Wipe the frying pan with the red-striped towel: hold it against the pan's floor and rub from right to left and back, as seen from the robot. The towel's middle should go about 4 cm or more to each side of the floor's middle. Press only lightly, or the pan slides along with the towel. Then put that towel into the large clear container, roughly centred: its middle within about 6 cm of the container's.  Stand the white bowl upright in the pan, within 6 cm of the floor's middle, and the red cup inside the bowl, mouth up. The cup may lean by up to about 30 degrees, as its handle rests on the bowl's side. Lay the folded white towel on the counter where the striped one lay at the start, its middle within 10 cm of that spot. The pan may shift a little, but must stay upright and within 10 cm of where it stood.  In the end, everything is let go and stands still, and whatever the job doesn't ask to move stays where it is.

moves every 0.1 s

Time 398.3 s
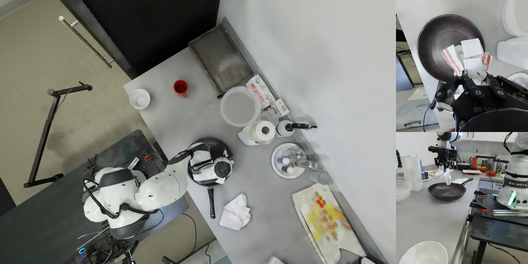C586 R539815233510599504587489548041e444678209

R482477540499482497490
R483481543499482497490
R483487545499483497490
R483490546498483497490
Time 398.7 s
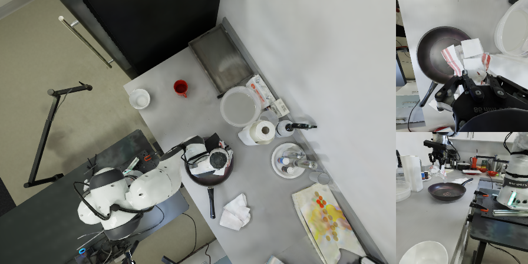C586 R537808245513599507577485562041e439676209

R484495547498484497490
R485497548498484496490
R488499549499484496490
R491499551499484495490
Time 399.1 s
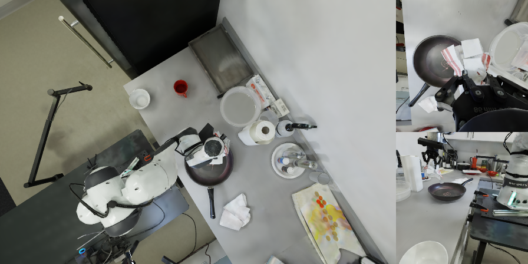C586 R532807259514599508566484573041e437675211

R495499552500484494490
R498501553500483494490
R503503554500483494490
R508506555500482494490
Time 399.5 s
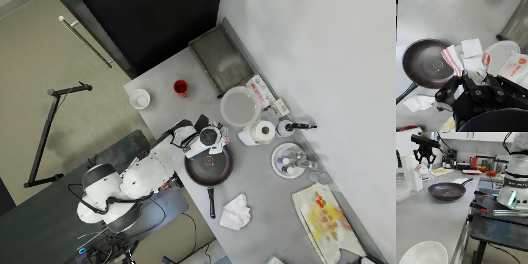C586 R531804273517598511553481583041e437676214

R514507555500484495490
R518509555500486495490
R524510553500490496490
R527511552500494498490
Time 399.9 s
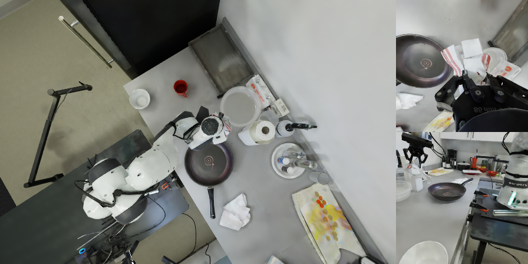C586 R535803286519597514542479588041e442679219

R532511549499497499490
R534512547
R537512544
R539513543
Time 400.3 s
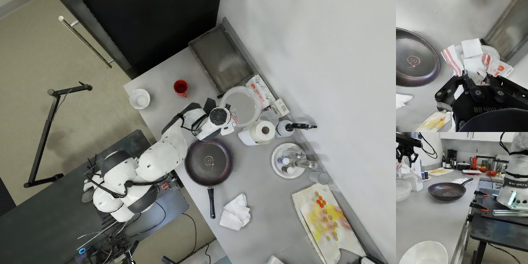C586 R545803296520597515540478589041e449685225

R540513541
R540514541
R541514541
R541515541
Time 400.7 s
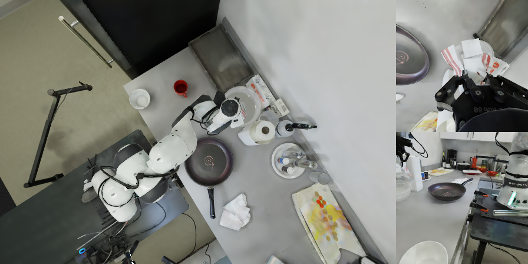C586 R557803305519597515540478589041e457692231

R541518541
R540522541
R537531539
R534538537
